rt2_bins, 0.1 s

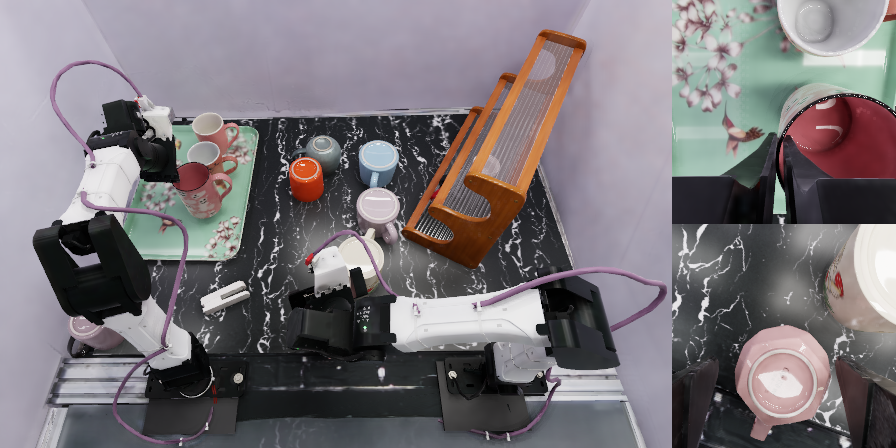R 121 36 116, 71 26 -65, 35 -94 0, 88. L 421 392 147, 60 0 -80, 0 -100 0, 5. Camera -126 17 852, 51 0 -86, -1 -100 -1

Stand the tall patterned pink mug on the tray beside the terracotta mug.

0 128 127 124 128 128 128 0 131 128 122 129 126 128 255
